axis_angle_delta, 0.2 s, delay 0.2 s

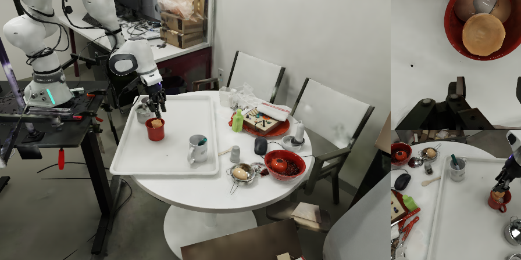R 513 -126 148, 22 -8 -97, 35 94 0, 52. Camera 644 -1200 828, 2 81 -59, 100 -2 0

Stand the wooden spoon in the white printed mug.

position: 4.8 -2.1 1.9; rotation: -0.15 0.16 0.98 3.5; gripper: 5.2
